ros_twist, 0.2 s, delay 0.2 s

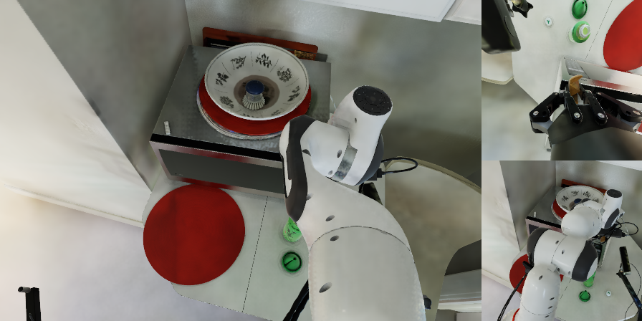R 615 -292 316, 18 -1 -98, 10 100 0, 24. Camera 252 -11 1028, 49 -7 -87, -13 -99 0

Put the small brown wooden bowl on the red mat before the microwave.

twist: {linear: {x: 0.000, y: 0.002, z: -0.001}, angular: {x: 0.00, y: 0.00, z: 0.00}}
gripper: {position: 0.000}
